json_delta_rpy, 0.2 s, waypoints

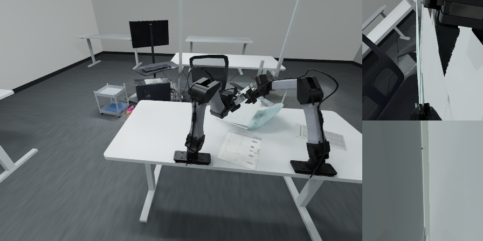R 488 -12 136, 37 65 -67, -36 -56 -74, 27. L 375 55 199, 88 -48 -7, -41 -66 -63, 2. Camera -690 295 715, 83 9 -55, 11 -99 0

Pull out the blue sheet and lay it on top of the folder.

{"right": {"position": {"x": 0.2, "y": 0.5, "z": 14.3}, "rotation": {"roll": 1.0, "pitch": -1.2, "yaw": 0.6}}, "left": {"position": {"x": -2.2, "y": -3.2, "z": -0.6}, "rotation": {"roll": 0.1, "pitch": 0.4, "yaw": -0.8}, "grip": 0.00}}
